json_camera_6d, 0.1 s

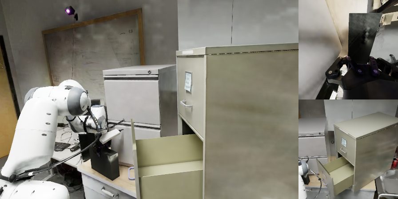R -306 358 1235, 1 93 37, -63 29 -72, 58. Camera 750, -6 -97 -23
{"arm": {"position": [-0.306, 0.358, 1.235], "rotation": [0.773, 0.228, -0.592, -0.635, 0.289, -0.716], "gripper": 0.058}}

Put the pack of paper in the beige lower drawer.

{"arm": {"position": [-0.306, 0.342, 1.230], "rotation": [0.774, 0.231, -0.590, -0.633, 0.307, -0.711], "gripper": 0.017}}
